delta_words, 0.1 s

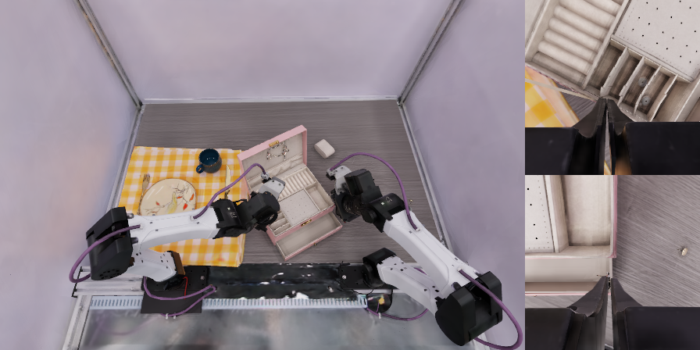R 230 856 358, -26 84 48, 88 1 47, 3. L -5 843 341, 36 73 58, 84 1 -54, 0. Camera 947, -1 87 50, 100 1 0

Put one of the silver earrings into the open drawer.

R left 38 up 2 near 24 cw 2 close 3 L left 2 down 6 near 3 tipnear 1 tipleft 1
